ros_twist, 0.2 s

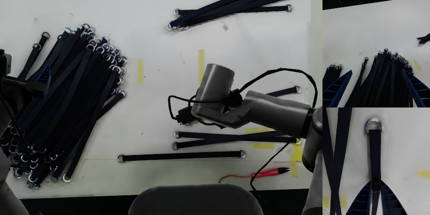R 347 -170 20, 4 -17 -98, 96 29 -1, 16. L 431 321 250, 78 -22 -59, -25 -97 2, 102. Camera 144 8 1172, 18 -1 -98, -4 -100 0

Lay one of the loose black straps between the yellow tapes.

right_twist: {linear: {x: 0.041, y: 0.263, z: 0.001}, angular: {x: 0.00, y: 0.00, z: 1.00}}
right_gripper: {position: 0.000}
left_twist: {linear: {x: 0.000, y: 0.000, z: 0.000}, angular: {x: 0.00, y: 0.00, z: 0.00}}
left_gripper: {position: 0.102}
